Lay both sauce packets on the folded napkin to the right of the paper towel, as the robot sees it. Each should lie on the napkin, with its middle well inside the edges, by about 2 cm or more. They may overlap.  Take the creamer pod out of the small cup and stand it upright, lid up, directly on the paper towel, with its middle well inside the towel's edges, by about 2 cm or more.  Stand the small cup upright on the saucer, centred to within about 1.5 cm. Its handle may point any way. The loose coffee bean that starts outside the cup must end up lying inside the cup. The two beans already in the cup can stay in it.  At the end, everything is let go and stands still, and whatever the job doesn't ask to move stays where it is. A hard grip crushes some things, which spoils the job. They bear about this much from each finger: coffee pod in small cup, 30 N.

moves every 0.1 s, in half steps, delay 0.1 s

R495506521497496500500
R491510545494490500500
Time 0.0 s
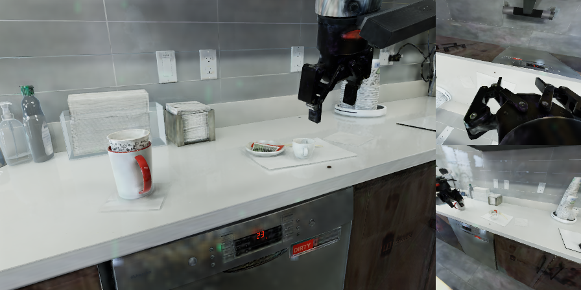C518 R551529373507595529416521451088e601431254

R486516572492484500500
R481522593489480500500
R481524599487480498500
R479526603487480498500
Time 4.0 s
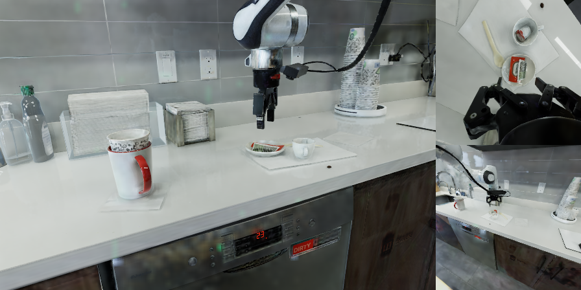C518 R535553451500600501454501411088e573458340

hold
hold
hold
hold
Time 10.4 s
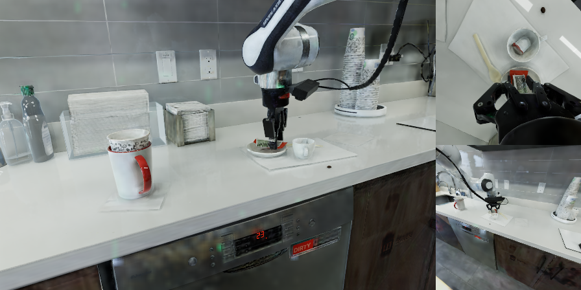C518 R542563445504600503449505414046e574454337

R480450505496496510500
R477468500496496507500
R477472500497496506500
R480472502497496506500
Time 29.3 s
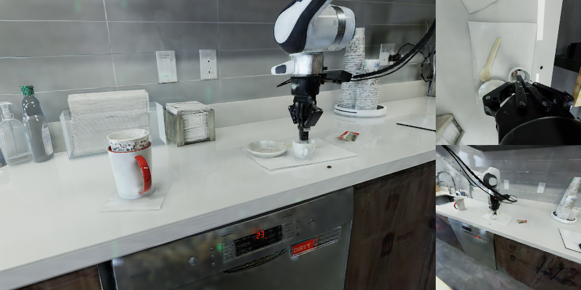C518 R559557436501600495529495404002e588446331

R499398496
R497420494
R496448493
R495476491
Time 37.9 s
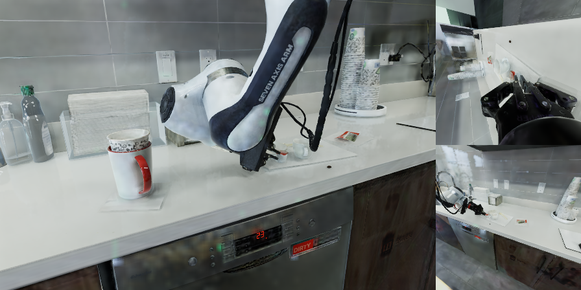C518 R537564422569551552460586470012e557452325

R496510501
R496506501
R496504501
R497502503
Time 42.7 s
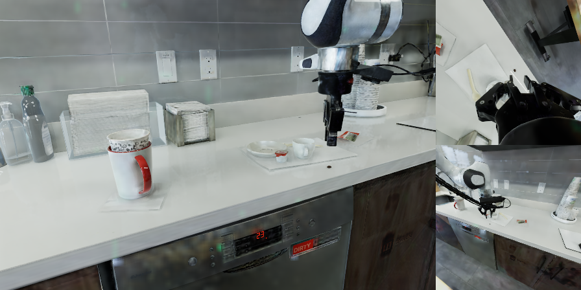C518 R569554414500600500477500403035e589433310

R503494500
R501496499
hold
hold
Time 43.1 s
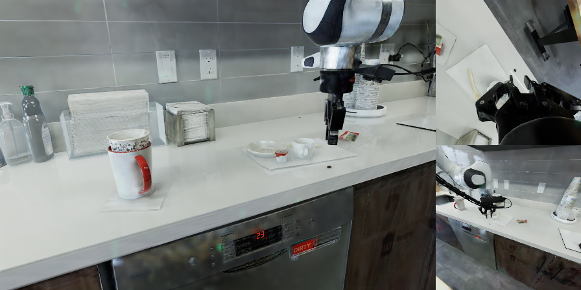C518 R569554414499600499478499403035e589433310

hold
R501520499500490500489
R501542499500482500489
R500560500500478500492
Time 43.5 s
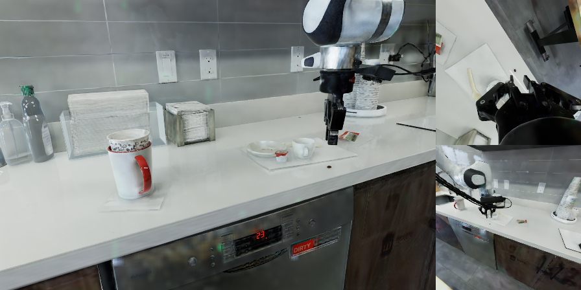C518 R569554414499600499480499402029e589433310

R500568503501478499500
R500566506503482500500
R501554507503486500500
R503544506504490499500
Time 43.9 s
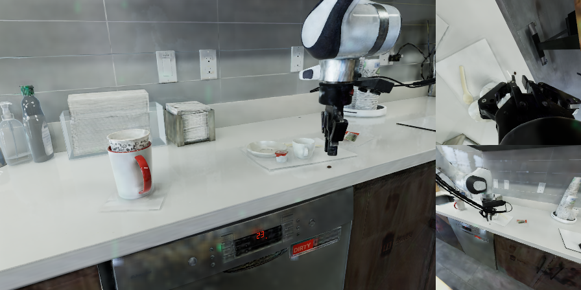C518 R569562414499600497490497401024e589435314

R501534504504494499500
R501530504
R501526504
R501526504
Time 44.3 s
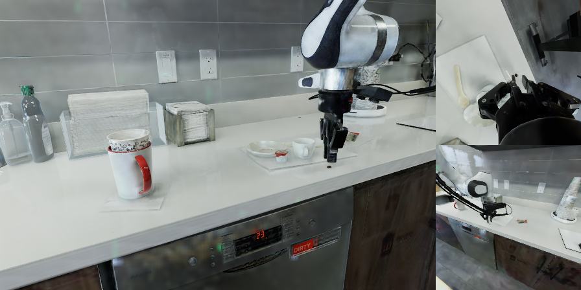C518 R569566414499600497492497400024e588436317

R503528503
R503526503
R501526501
R503520503
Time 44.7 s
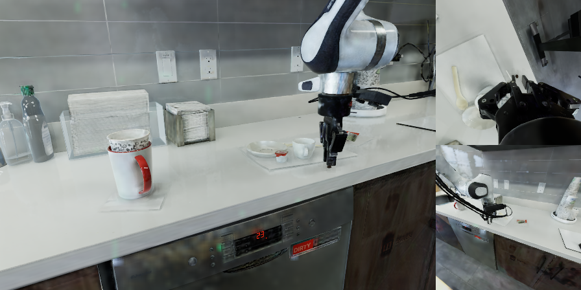C518 R569568414499600497492497400024e588437318

R503516503
R503512503
R503510503
R503510503
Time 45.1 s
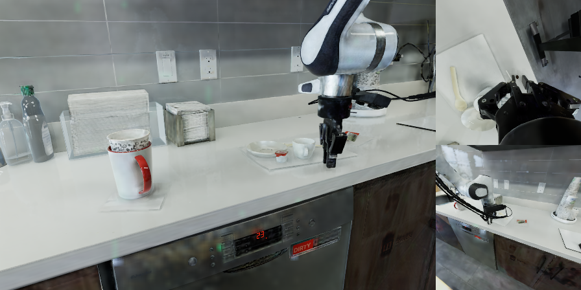C518 R569569414499600497492497400024e588437319

R503510500
R501508499503500497476
R501504499501500499476
R500500500500502500478
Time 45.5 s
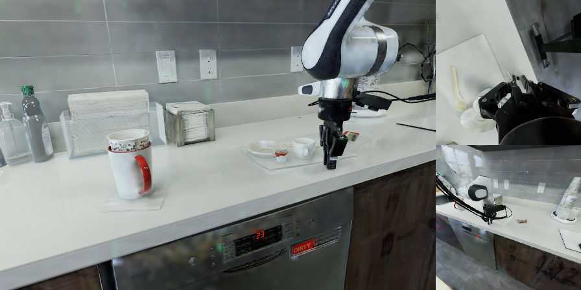C518 R570570415499600499494499400017e588438319

R497498500500502500487
R499498501500502500493
R497498500500502500493
R499498501500502500493
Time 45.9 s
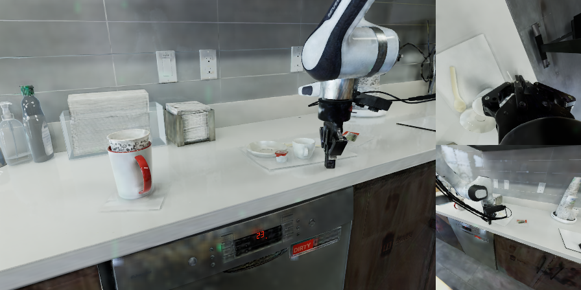C518 R570570414500600499494499400007e588438319

hold
hold
hold
hold
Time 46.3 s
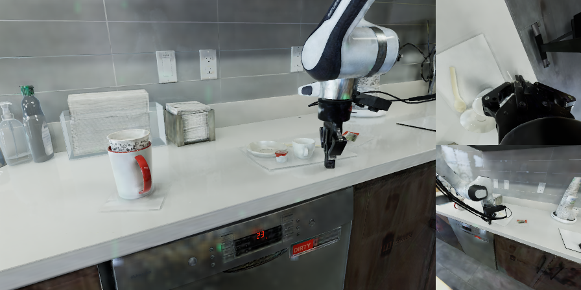C518 R570570415500600499493499400007e588437319

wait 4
R500480500
R500462500
R500430497500496500493
R502402493
R497392497497492500493
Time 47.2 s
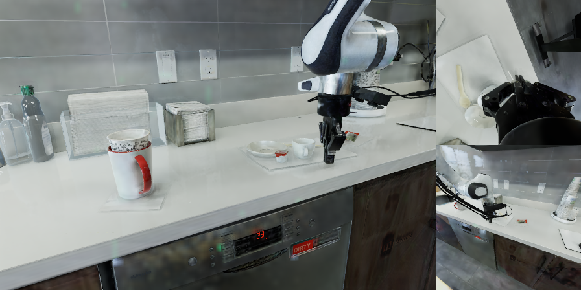C518 R569566416500600500493500400007e588437317

R493394501497488500493
R487422510497474500493
R484452515496460501493
R480478525496450501493
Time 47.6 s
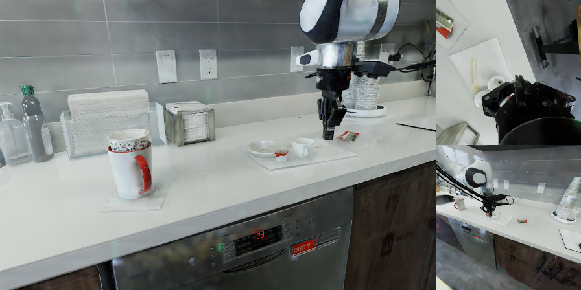C518 R568551418500600501499502400007e589434311

R477494533494444500493
R474502545494442500493
R471508550493442501493
R472512555493442501493
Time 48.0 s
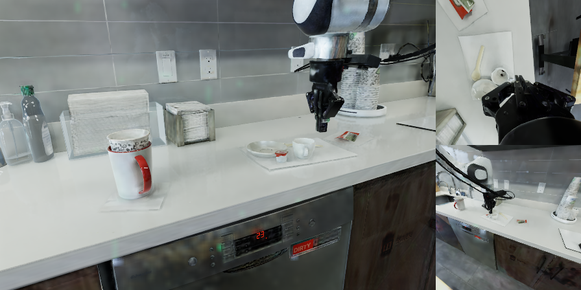C518 R565548423501600502524502403007e588435313

R472514555493442501493
R475518552494442500493
R475524546494442500493
R479542536494456500493
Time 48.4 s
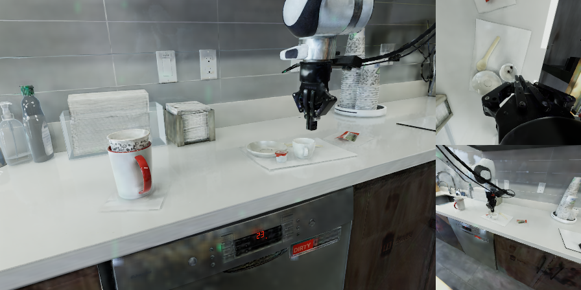C518 R561549430501600501549501413007e588438320

R484554529494470503493
R488556522494482503493
R493554518496488501493
R494548514499492501493
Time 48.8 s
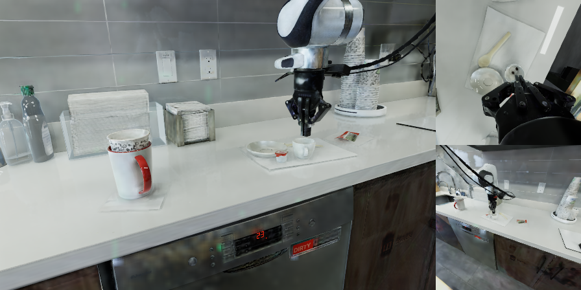C518 R559555433501600500560499420007e587442326

R494540511499492501493
R494534508499494501493
R494530506499494501493
R494528506500494503493
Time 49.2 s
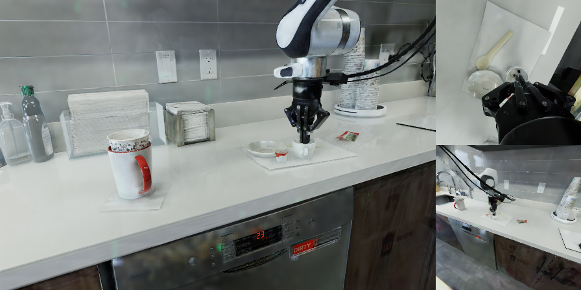C518 R559560434501600499561499421007e587444329

R494528506
R496530504
R496526501
R497520500
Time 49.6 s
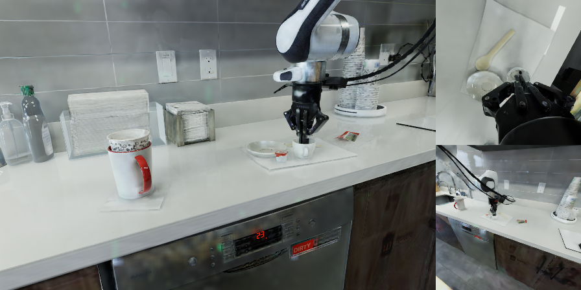C518 R559562435501600500561499421007e587445330

R497514500
R497512500
R497510500
R497510500
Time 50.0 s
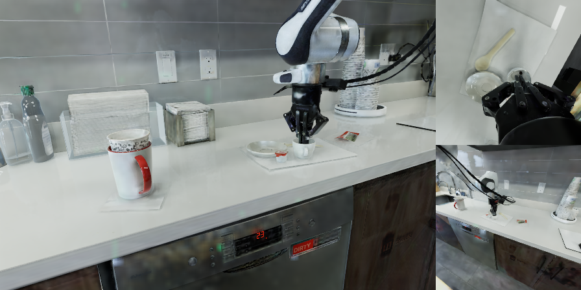C518 R558563435500600500561499421007e587446331

R497510500
R497508500
R499506499
R500502500
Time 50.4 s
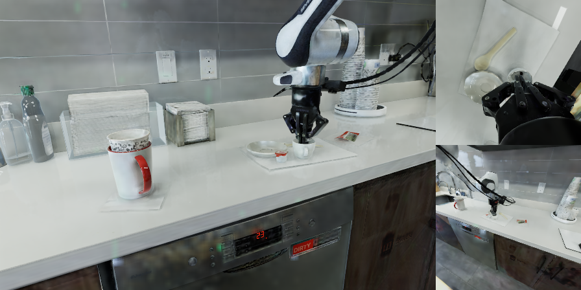C518 R558564435500600499563499422007e587446331

hold
hold
hold
R500498500500502500514
R500498500500502500511
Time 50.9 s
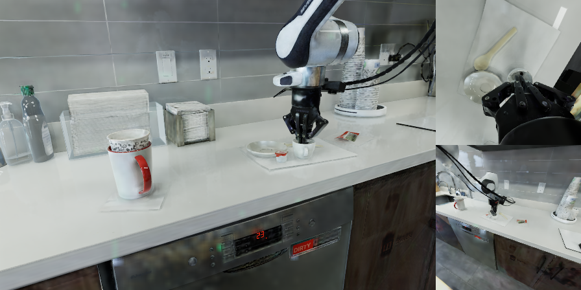C518 R558565435500600499563499423007e587446331

R500498500500502500511
hold
hold
hold
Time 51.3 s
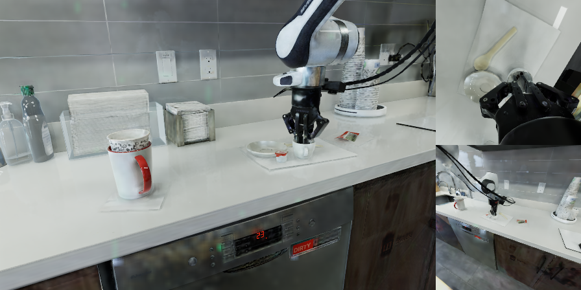C518 R558565435500600499563499423017e587446331

hold
hold
hold
hold
hold
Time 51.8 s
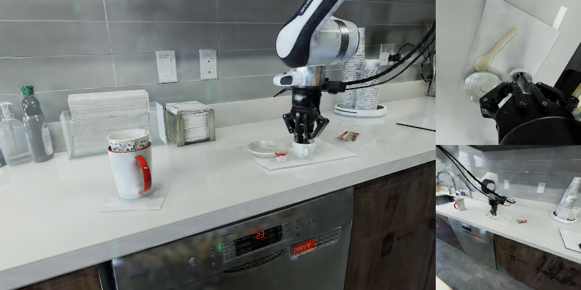C518 R558565435500600499563499422017e587446331

R499466499
R499432499
R502430496
R502438490
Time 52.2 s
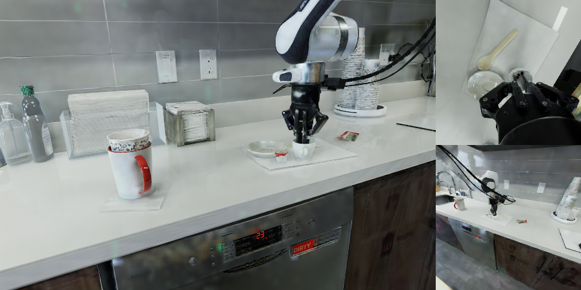C518 R558561436500600500563500422017e587445330

R502462487496500498540
R503480486496498498540
R502496487496498498540
R503504489496498498540
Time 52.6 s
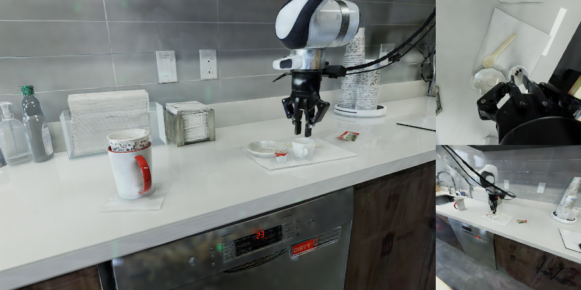C518 R558554436500600501563501422033e587443328

R503520489496498498540
R503532489496498498538
R503542489496498498530
R503538492497498500521
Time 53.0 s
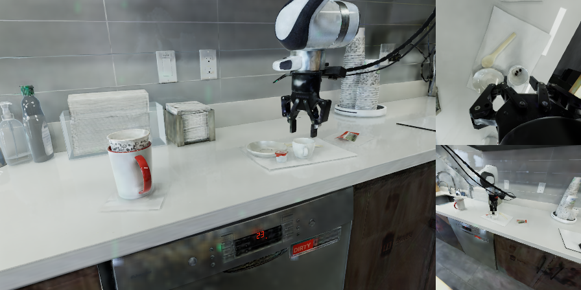C518 R558556435500600500563500422067e587444328

R502536496500500500512
R503532497
R503530497
R503530497
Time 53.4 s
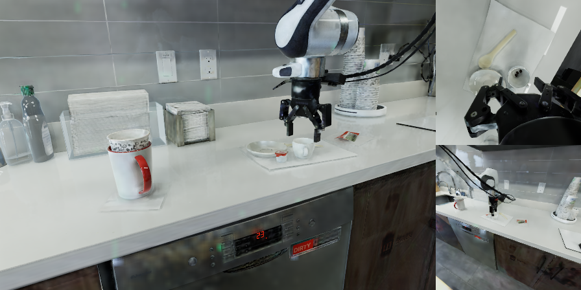C518 R558560435500600499563500422084e587445330

R503530497
R503530497
R506524497
R506520497
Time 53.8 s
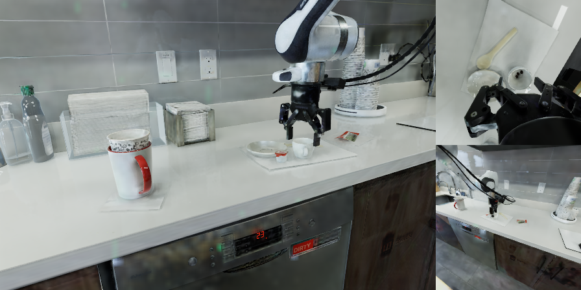C518 R558563435499600499563500422084e587446330

R506514497
R503512497
R503510497
R504510496
R503510497
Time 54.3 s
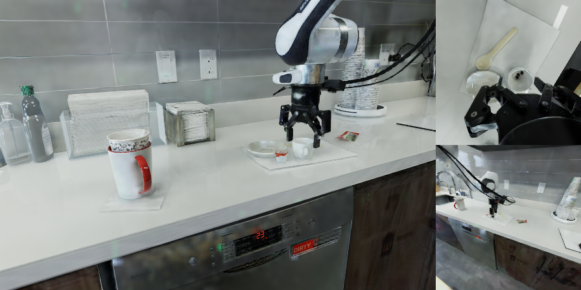C518 R558564435499600499563500422084e587446331

R504506499
R503504500
R503500500499498499460
R501498501499500499460
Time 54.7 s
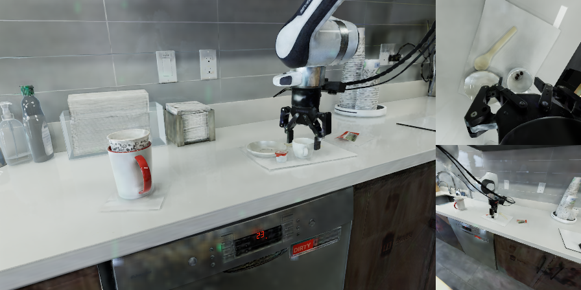C518 R558565435500600500563500422083e587446331

R500498500500500500460
R500498500500500500460
R500498500499500501460
R500498500499500501460
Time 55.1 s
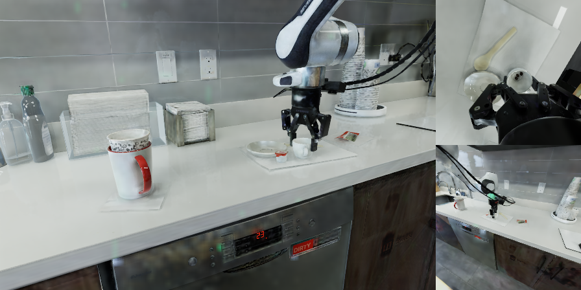C518 R558565435500600500563500422064e587446331

R500498500499500501460
hold
hold
hold
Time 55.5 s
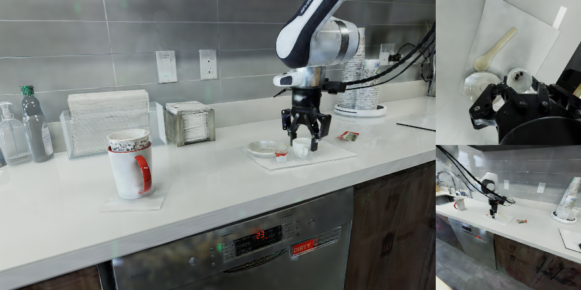C518 R558565435500600500563500422064e587446331

hold
hold
hold
hold
hold
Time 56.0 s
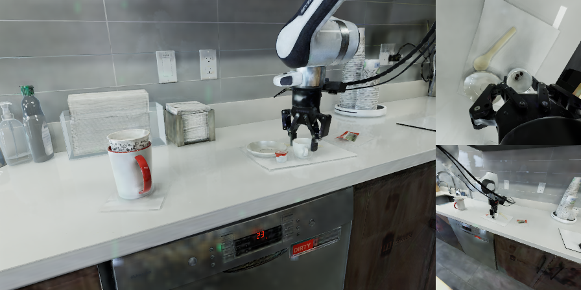C518 R558565435500600499563499422064e587446331

hold
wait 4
R497490500
R497476500
R497454500
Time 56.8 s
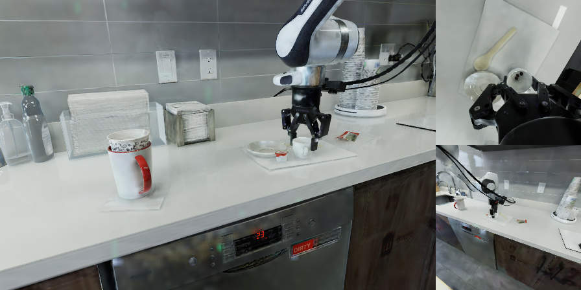C518 R558564435500600499563499422064e587446331

R497436500
R483432505
R470434509
R446454519
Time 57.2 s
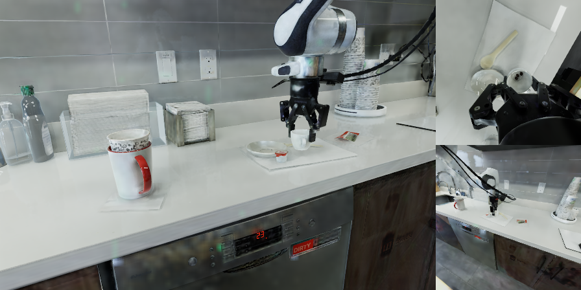C518 R557557437500600499563499422064e587446330

R429474527
R433490528
R427504537
R427510542
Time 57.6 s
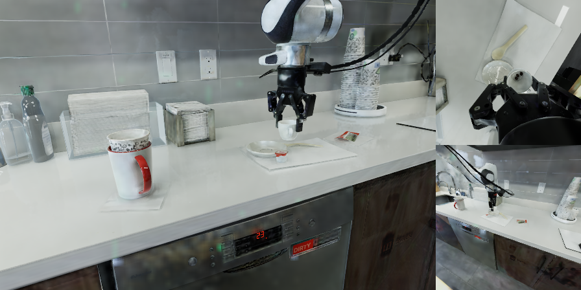C518 R547552439498600499564500423064e584447332

R435510543
R445518541500504494490
R455524537502504493490
R470524532503504494490
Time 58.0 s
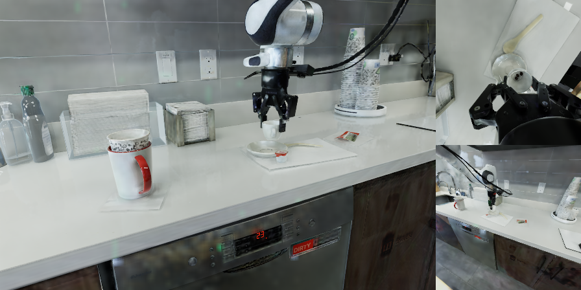C518 R537553443497600498564500423064e581452337

R483530525503504494490
R493532518503502494490
R497530514504502493490
R498524513504502493490
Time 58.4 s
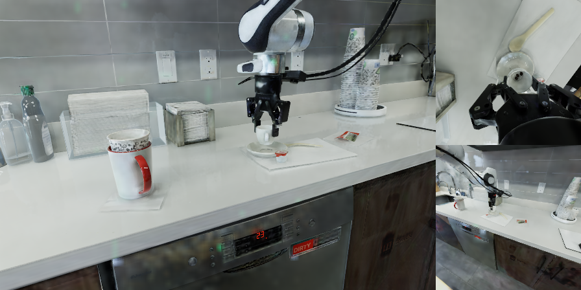C518 R534557446497600497564499423064e579457340

R497520511504504493490
R497520511506504494490
R500518511506504494490
R500516511506502494490
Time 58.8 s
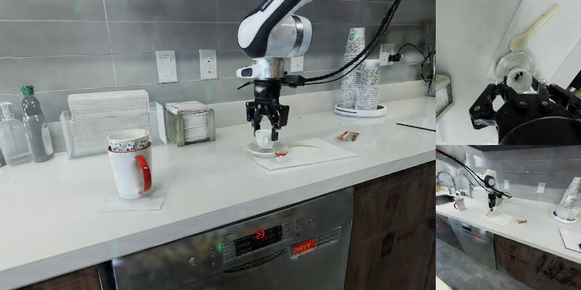C518 R533560446498600496564498423064e579458342

R500516511506502494490
R501514513509502495490
R501512513509502495490
R501510510509502495490
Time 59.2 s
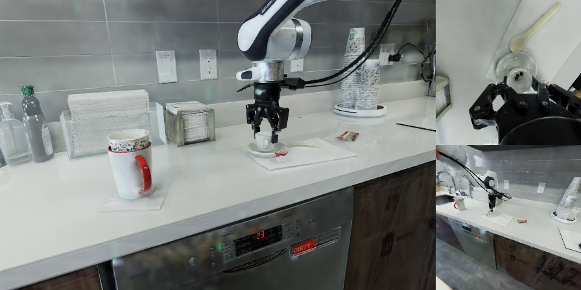C518 R533562446498600496564498423064e579459342

R501508507506502494490
R501506507506502494490
R501504507506502494490
R501504507506502494490
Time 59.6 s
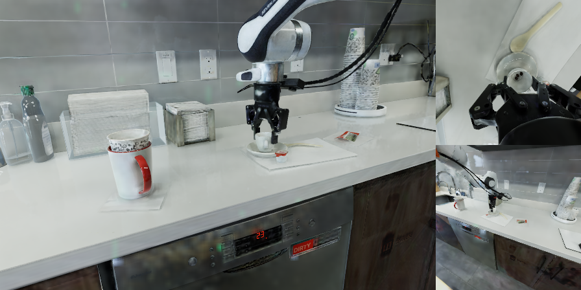C518 R533562446498600496564498423064e579459342

R500504506506502494490
R501504504
R504504502
R506502500
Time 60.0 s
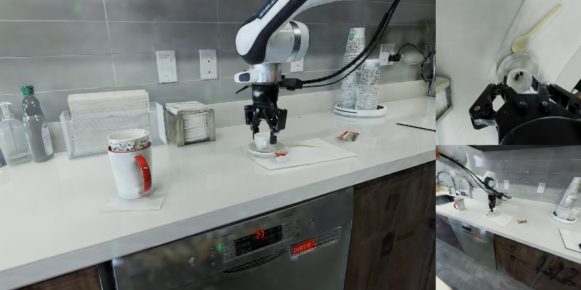C518 R533563447500600499563499423064e578459342

R504500499
R503500497
hold
R502500496
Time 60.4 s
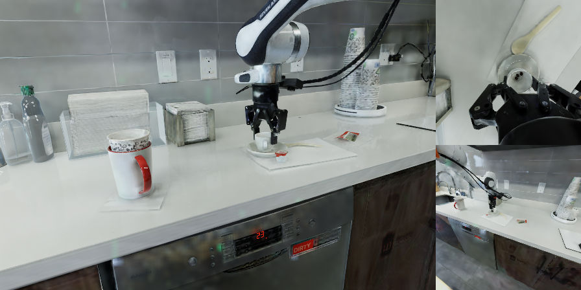C518 R533563447501600499563499422064e578460342

hold
R500498497
R500498497
R500498497500500500520
R500498497500500500520
R502498496500500500520
R502498496500500500514
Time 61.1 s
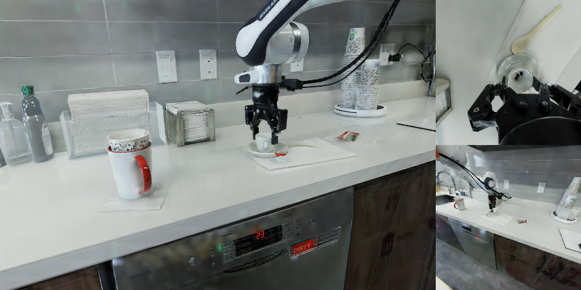C518 R533563447501600499563499423074e578459342

R503496497500500500506
R501496499
hold
hold
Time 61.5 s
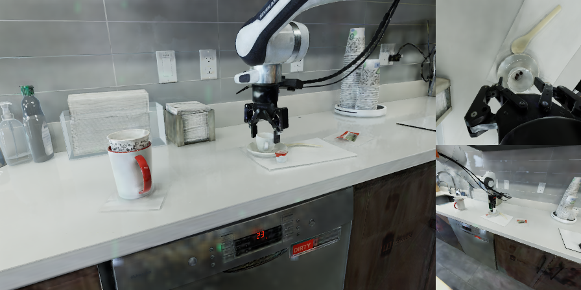C518 R533563447501600499563499423084e578459342

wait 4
R500484500
R500468500
R500444500
R500426497
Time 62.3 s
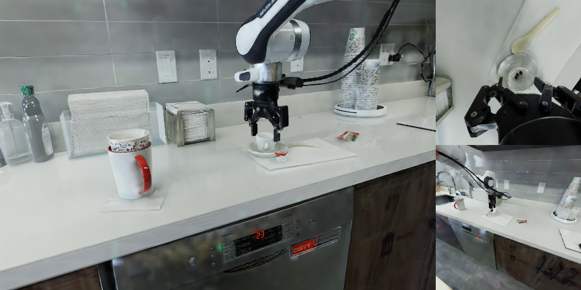C518 R533561447501600500563500423084e578458341

R500410494
R499404496
R494430497
R493460498496500504500
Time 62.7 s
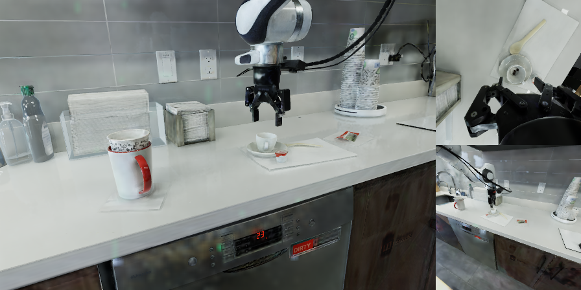C518 R535549447502600501563500422084e578454338

R490486498494500506500
R489500500493500504500
R489504500493500504500
R489502500494500506500
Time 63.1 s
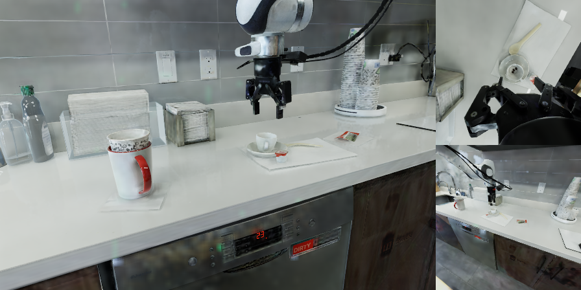C518 R535545447502600501563500422084e579453337

R487502504496500504500
R490504507
R494504508
R497504506
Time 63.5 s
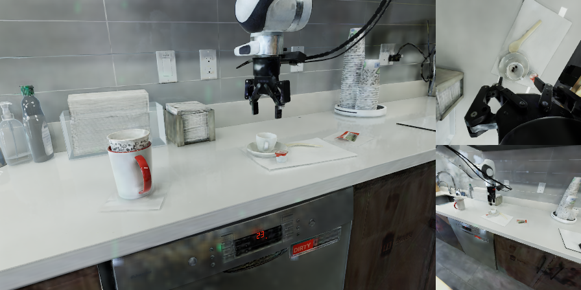C518 R534545446501600499563499422084e579454338

R498502504
hold
hold
hold
